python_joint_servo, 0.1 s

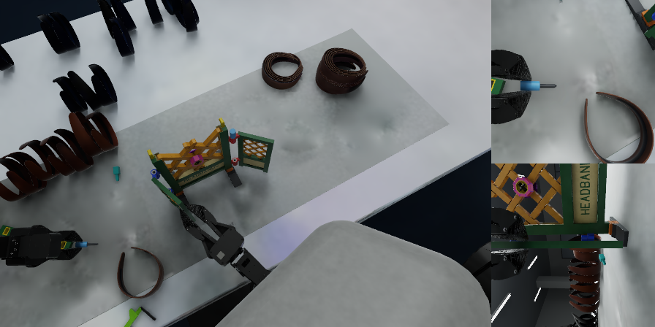R joints 17 -9 42 -100 -172 12 21, 382 79 157, 92 40 0, -40 92 0, 10. L joints -51 64 -67 -70 -5 -23 -65, 447 376 71, 0 -29 -96, -90 41 -13, 13. Camera 165 21 872, 34 -17 -93, -44 -90 0
right.servo_j([0.294, -0.152, 0.727, -1.743, -3.010, 0.208, 0.364])
right.gripper.move(0.010)
left.servo_j([-0.896, 1.109, -1.163, -1.227, -0.088, -0.403, -1.142])
left.gripper.move(0.013)

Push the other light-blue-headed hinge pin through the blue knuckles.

right.gripper.move(0.000)
left.servo_j([-0.897, 1.204, -1.149, -1.381, -0.158, -0.454, -1.065])
left.gripper.move(0.000)
